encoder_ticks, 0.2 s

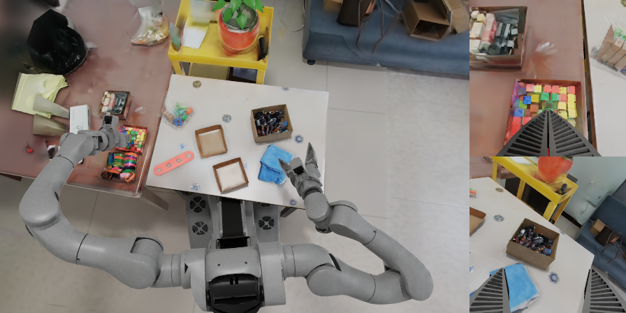R joints -138 -62 66 -168 113 -62 -56, 378 -266 248, 79 0 -61, 30 -88 38, 119. L joints -44 70 153 -91 -104 38 1, 572 445 85, 42 -7 -91, -17 -99 0, 0. Camera 31 -15 1329, 31 -1 -95, -8 -100 -1
478,1347,2799,138,3338,1344,1406,119,1551,2848,3792,1015,866,2485,2057,0

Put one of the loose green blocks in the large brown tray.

478,1347,2799,138,3338,1344,1406,120,1536,2867,3804,1004,889,2488,2044,0
